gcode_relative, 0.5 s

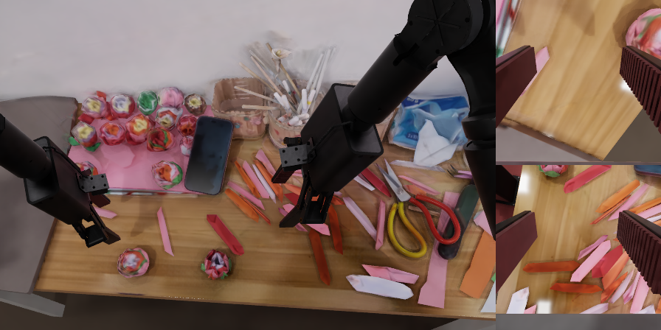R 493 -232 158, -9 38 -92, 98 20 -1, 66. L 480 81 68, 3 -5 -100, -90 -44 -1, 67. Camera 242 -244 761, 46 11 -88, 7 -99 -8

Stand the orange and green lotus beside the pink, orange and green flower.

T1 G91 G1 X0.0 Y0.0 Z0.0 A0.0 B0.0 C0.0 S68.4
T2 G91 G1 X94.7 Y89.3 Z12.1 A-0.3 B0.0 C0.4 S68.0
